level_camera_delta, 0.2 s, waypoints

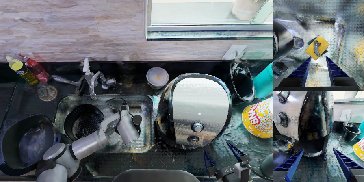R 308 737 109, -28 25 93, 96 -1 29, 103. L -67 924 240, -3 96 27, 99 -1 13, 54. Camera 1027, -2 89 45, 100 3 0

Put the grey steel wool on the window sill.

L495537508499498500499
